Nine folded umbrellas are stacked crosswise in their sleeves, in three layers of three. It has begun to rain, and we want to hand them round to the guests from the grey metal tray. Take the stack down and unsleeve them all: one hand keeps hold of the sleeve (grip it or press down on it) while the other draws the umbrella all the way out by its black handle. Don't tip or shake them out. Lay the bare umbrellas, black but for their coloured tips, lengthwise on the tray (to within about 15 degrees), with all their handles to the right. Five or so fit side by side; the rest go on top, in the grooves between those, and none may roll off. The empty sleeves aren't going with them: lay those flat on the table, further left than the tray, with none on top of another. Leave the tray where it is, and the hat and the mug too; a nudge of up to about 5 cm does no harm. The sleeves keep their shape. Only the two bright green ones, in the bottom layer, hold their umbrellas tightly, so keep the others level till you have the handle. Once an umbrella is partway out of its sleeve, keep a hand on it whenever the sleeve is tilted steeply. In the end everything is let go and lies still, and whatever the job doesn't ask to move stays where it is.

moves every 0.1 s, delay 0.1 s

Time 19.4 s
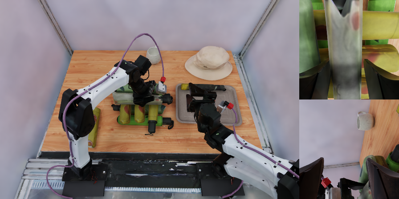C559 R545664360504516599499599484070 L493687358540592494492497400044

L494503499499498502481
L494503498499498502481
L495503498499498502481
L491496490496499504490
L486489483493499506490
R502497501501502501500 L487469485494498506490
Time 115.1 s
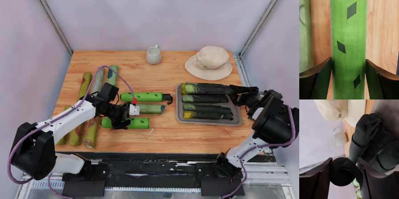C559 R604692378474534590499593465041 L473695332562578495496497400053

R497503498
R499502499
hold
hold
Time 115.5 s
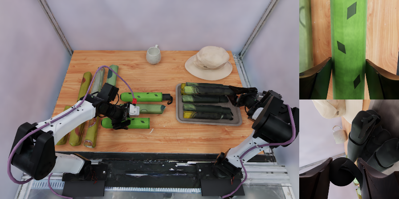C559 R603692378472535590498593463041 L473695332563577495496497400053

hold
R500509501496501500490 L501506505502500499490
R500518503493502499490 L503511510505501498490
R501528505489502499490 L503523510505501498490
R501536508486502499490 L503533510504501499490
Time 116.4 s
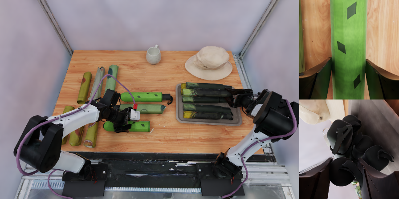C559 R602702380470545584496588452041 L473707332563577495495498400053

R500499490499501499507 L496494494496499502515
R496499478497499500500 L493486487493499503500
R497491464498500499500 L492470488493499505500
R497482452498501499500 L492453494496499505500
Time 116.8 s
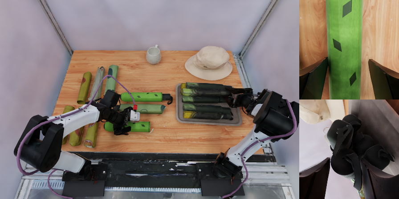C559 R602701378468544584494587451049 L472705329562578492495494400067

R503475463501509495500 L493458508498498510500
R508475480503516491500 L492472515498497517500
R501476492505525491500 L490492525497497527500
R498476498506533492500 L488504534496497535500
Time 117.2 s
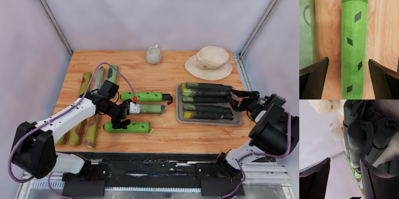C559 R602689369476540588493590457048 L473692336557582496496497400067

R491472498507538491500 L492507543497498538500
R492467498509541491500 L494504550499499539500
R496474496508541491511 L497501545500499533500
R501487492505541492511 L499501537500499528500
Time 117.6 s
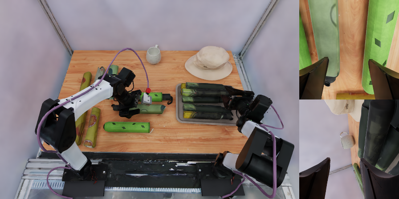C559 R589677369498532595491594468050 L477694352532595495495497400067

R507496492503540493517 L496501521500498520500
R510498491503540493509 L495501511500498514500
R511494491505538493509 L493500503499498510500
R510491492507537493500 L494500502499498508500
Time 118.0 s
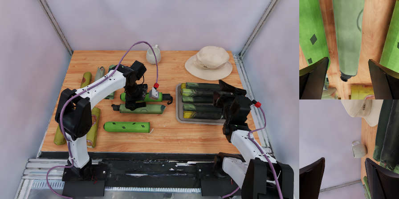C559 R579671370518523596488597478067 L479694358521598496495497400067

R508494491505534493500 L495500502500498507500
R506497490505532493500 L495502501500499506500
R507500491503527493500 L495502500500499506500
R507499494502523494500 L495502500500499506500
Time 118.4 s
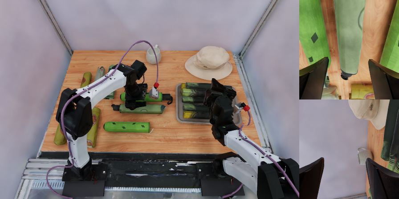C559 R570670369532519593489598484069 L478694358520598496495497400067

R512497496502518495500 L496501500499499505500
R513496497501514496500 L497501500499499504500
R516500496500512496500
R517502496499511495500
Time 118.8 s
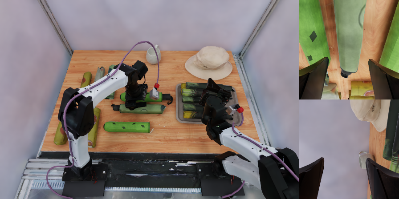C559 R569668370538516591489599487069 L477694358516599496496496400067

R516504496499510495500
R516504496499510495500
R515504496499509495500 L502499500
R515504495499509495500 L502499500
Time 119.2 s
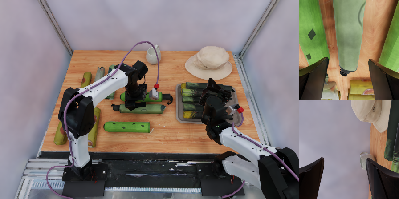C559 R569668370539516591489599487069 L477694358515599496497496400067

R514504495498509495500 L502499501
R513505496498508495500
R510506496498506496500
R508505497498504497500
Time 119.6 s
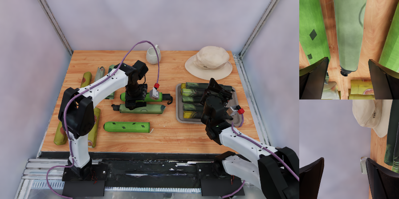C559 R572668369544515588491599488069 L477694358515599496497497400067

R504504497
R502504498
R501503498
R500503499
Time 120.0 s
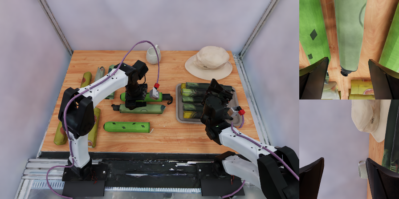C559 R573669368547515587492599487069 L477694358515599496497497400067

hold
hold
hold
hold
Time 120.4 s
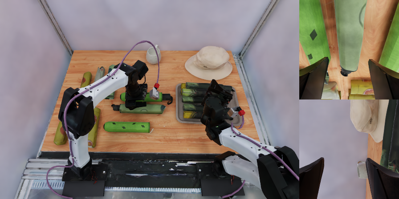C559 R573669368547515587493599486069 L477694358515599496497497400067

hold
hold
R498499500
hold
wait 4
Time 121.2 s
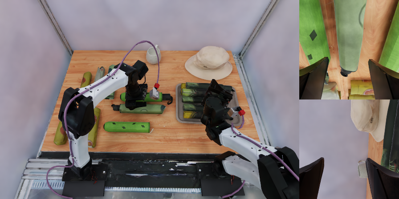C559 R573669368546515587492599487069 L478694358515599496497497400067

L505511504503499499500
L511522508505497498500
L514536508504497498500
L514546505503497499500
L511545501501498500500
L508540499
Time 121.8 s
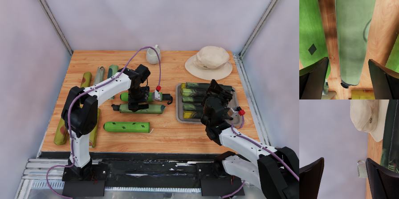C559 R573669368546516587493599486069 L481705359516599497498497400067

L505527500501499500500
L503520500
L500510500501500500500
L497505498500501501500
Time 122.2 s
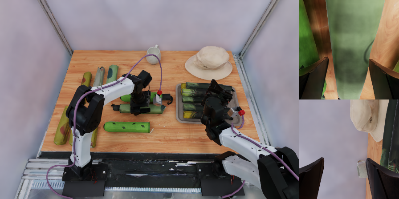C559 R573669368546516587493599486069 L482711359516599497498497400067

L497503497
L497502497
L497502497500501501460
L497502497500501501460
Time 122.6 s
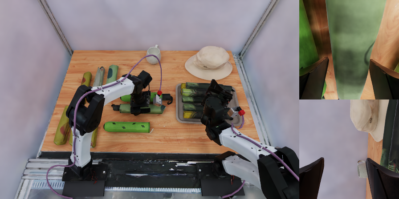C559 R573669368546516587492599486069 L482711359516599497498497400058

L497503497500501501467
L497503496499500501481
L497503496499500501481
L497503496499500501481
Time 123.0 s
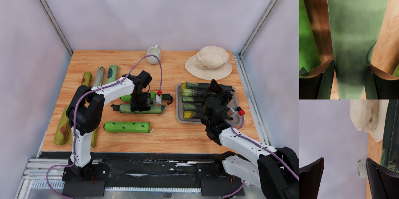C559 R573669368546516587492599486069 L482711359516599497498497400043

L493493490497500503490
L489483484494500504490
L488462482494500505490
L487441481493499505490
L492429487494493503490
L501423499498487499490
L507433505498474496490
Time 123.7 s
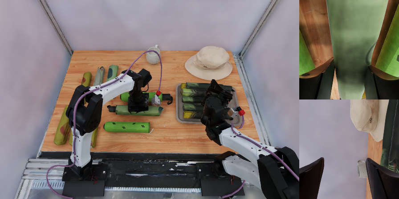C559 R573669368546516587492599486069 L479701355510599488501488401043

L507444505495464496490
L508454505491452496490
L508463509487443496490
L510469516486437494490
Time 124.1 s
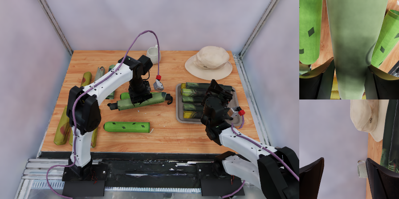C559 R573669368546516587492599486069 L484686358519598490534484407043

L512471519487435492490
L517466526491435486490
L522460534497436482490
L524459536499436480490
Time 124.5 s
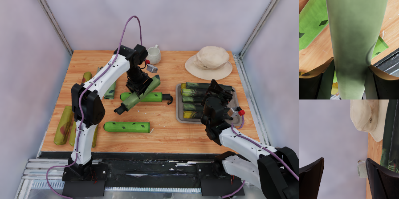C559 R573669368546516587492599486069 L486681365529596494578473444043

L525460539501437479490
L527460540505438480490
L526457539509439481490
L526452539512439481490
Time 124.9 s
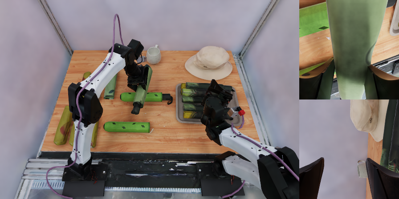C559 R573669368546516587492599486069 L491680373536593508593464496043

L526447543516439481490
R501499500 L529447546519440480490
R502498500501501500500 L533450546520440480490
R497496503502503501500 L536458546520441482490
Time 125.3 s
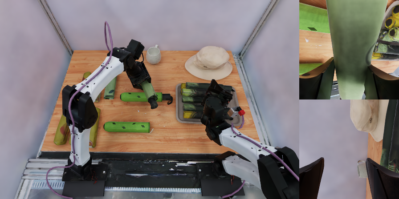C559 R573669368546516587492599486069 L497677379532589531580457541043

R493495505503505502500 L537463547520442484490
R477496512502505501500 L539466545520447486490
R465498517501504501500 L539471543519452488490
R460499518501503500500 L537475542518461489490
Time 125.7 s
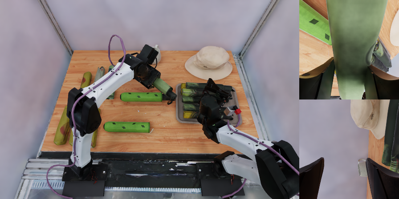C559 R565669371546516588493599486069 L509676384519585550554449567043

R463500516501502500500 L531476537516470490490
R479500510501503500500 L518473529514479492490
R491499506501503501500 L510468525513486493490
R501499502501503501500 L504465522513490494490
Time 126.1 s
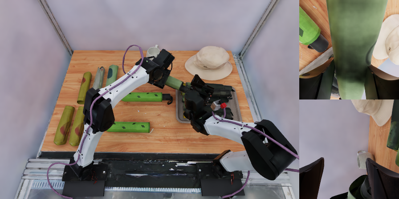C559 R554669376544516588493599486069 L517679388511582556539444574043

R503500501 L503464520512493494490
R503502500 L503467518512494495490
R503502500 L503467518511495495490
R503502500 L503468518511495495490
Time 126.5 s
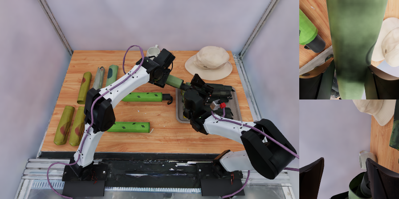C559 R554668376544516588492599487069 L517678388511582557537444574043

R503502500 L504468518511495495490
R502502500 L503471516511496496490
R502502500 L502479512508497497490
R501503501 L502488508505498498490
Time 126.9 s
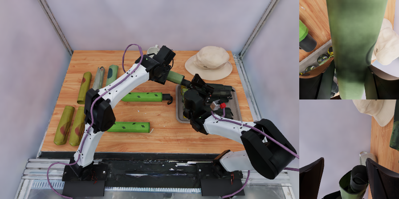C559 R555668376545515588491599487069 L518672392510577563533438571043

R501502501 L502492504503499498490
L503493502
L502497501
L501499499
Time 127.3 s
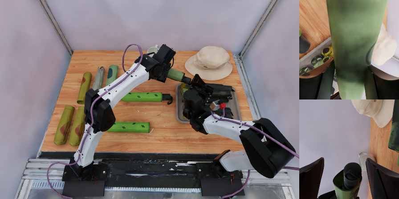C559 R555669376546516588492599487069 L518670393511575565531435570043

L501499498
hold
L500500498
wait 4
R493500506502501501495
R487499512504502503495
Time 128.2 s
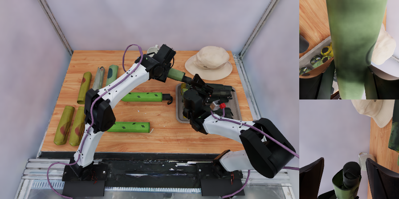C559 R555669376546516588492599486069 L518670393511575565531435569043

R481504517504502503488
R477506519504501503491
R481507512501501501494
R485506507499501500500
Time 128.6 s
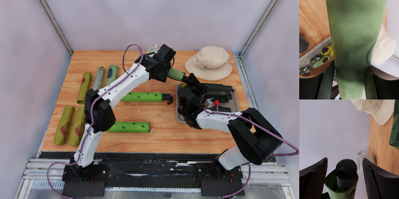C559 R549673383547516587493599486057 L518670393511575565531435569043

R491500502500500500500
R496499501500499500500
R499502499500499499460
R499503499500499499460
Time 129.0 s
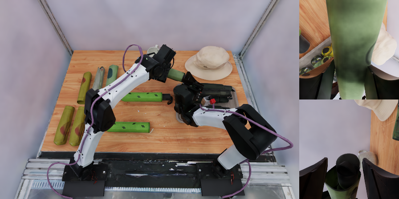C559 R547672384546516587492599487047 L518671393511575565531435570043

R499503499500499499464
R499503499500499500478
R499503499500499500478
R499503499500499500478
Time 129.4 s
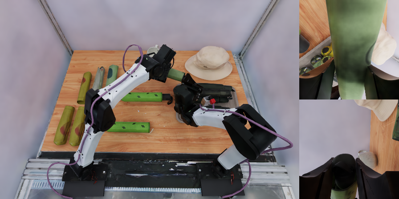C559 R547672384546516587492599487033 L518671393511575565531435570043

R502500498500498500490 L498495503501502499490
R506498497501496500490 L495493507502504498490
R517498492500495500490 L483493513503505498490
R525497488500493499490 L473491517503505498490
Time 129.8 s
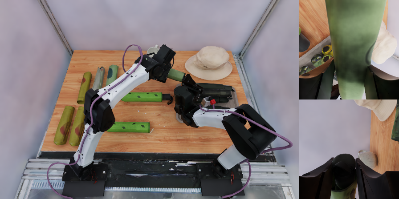C559 R547673383545515588492599487033 L519672392514576563532436570043

R541496481500494499490 L452489527505504499490
R552495478500495498490 L435486536506502501490
R556504475496495497490 L429489536505502502490
R555513473492494496490 L432493533504503503490
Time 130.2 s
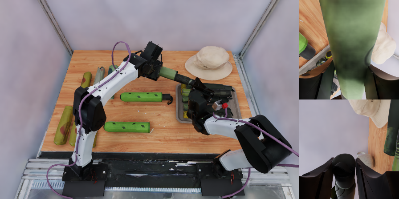C559 R563672376542515590492599487033 L504670398517576563532435569043

R546521474488492497490 L445499521502510504490
R537528475484488498490 L456504510499518504490
R524526480482484502490 L471513489493531506490
R514513484485480509490 L483525470486542509490
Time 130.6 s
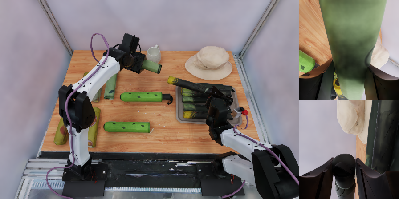C559 R581681366541528587496596471033 L486666405521574564538434564042

R508505485487477512490 L491533457484551512490
R505503483486475514490 L493534449483556514490
R507502482485474513490 L493530452485558514490
R508497482485474513490 L491532455486558514490
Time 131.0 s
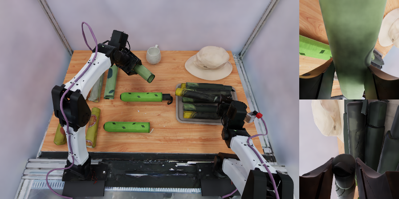C559 R591688358529548583491587452033 L484667396537581546570443544042

R515497485486475510490 L493539455487558516490
R520501488486477507490 L494544452487559517490
R519507496488480505490 L493543453489559518490
R517509503491484503490 L492539457493560517490
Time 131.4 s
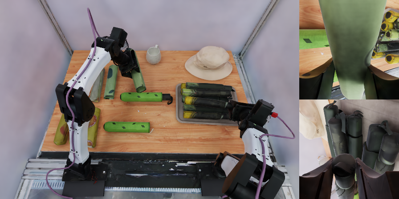C559 R603692352515566574491575435033 L482671387542588524590456503042

R507502508497488503490 L489538459496560519490
R501495510501492503490 L487537460499560521490
R497487510504495503490 L490539467504560520490
R498483509506497503490 L492542474508559520490
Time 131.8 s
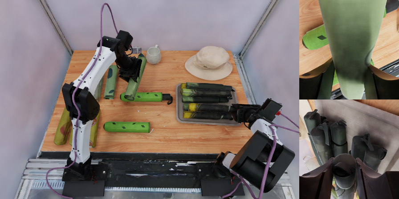C559 R605698352509572568496569428033 L481676378536593509584472453043

R498482509506497503490 L492540471509559518490
R497482509506498504490 L494530474513559515490
R497482509506498504490 L494525471514558511490
R497482509506498504490 L495525469514557509490
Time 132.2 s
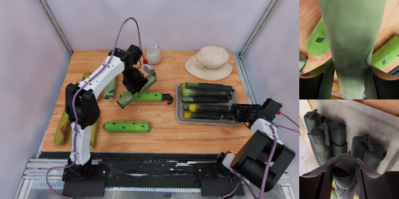C559 R606697353509572569497569428033 L479687366524597501549489414043

R497484508506499504490 L494531469510549507490
R497489505504499504490 L495536470507543506490
R497495502502500503490 L495538476503531505490
R499497501 L495538479500522505490
